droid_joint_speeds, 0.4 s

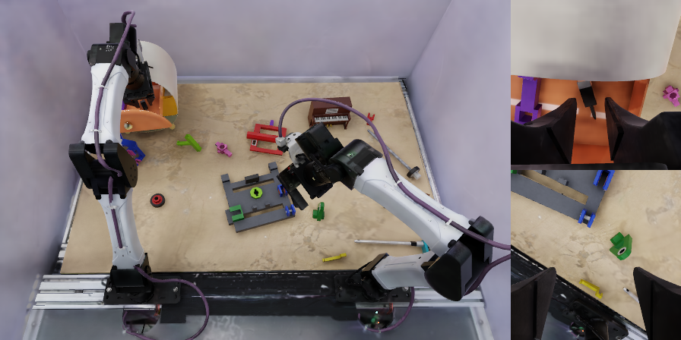R joints 40 76 70 -60 0 -1, 212 -127 180, 30 27 -91, 65 -76 -1, 84. L joints 1 127 138 -74 -6 -11, 490 328 209, 44 11 -89, 24 -97 0, 31. Camera -162 13 966, 49 -1 -87, -1 -100 0

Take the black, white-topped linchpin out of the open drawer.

[0.00, 0.00, 0.00, 0.00, 0.00, 0.00, 0.07, 0.01, 0.01, -0.09, 0.10, 0.01, 0.01, 0.66]
